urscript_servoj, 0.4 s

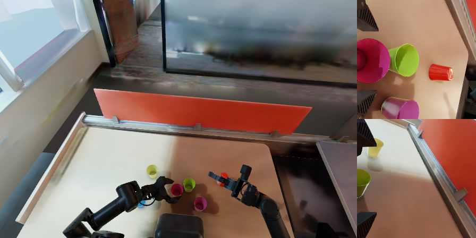R joints 4 -53 -11 -125 -126 45 -36, 457 -183 213, 58 60 -54, 12 -73 -68, 106. L joints -16 49 -34 -130 41 50 -12, 399 21 81, 40 -68 -62, -86 -51 0, 97. Camera -43 2 1241, 66 4 -75, 9 -100 3
servoj([0.0681, -0.9198, -0.2000, -2.1753, -2.2026, 0.7819, -0.6327]) # right
rq_move(3) # right
servoj([-0.2712, 0.8547, -0.5864, -2.2675, 0.7103, 0.8739, -0.2044]) # left
rq_move(25) # left

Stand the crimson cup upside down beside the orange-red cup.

servoj([0.1097, -0.8426, -0.2150, -2.2100, -2.2695, 0.7154, -0.6409]) # right
servoj([-0.2868, 0.8293, -0.6144, -2.2400, 0.6873, 0.8690, -0.2044]) # left
rq_move(108) # left
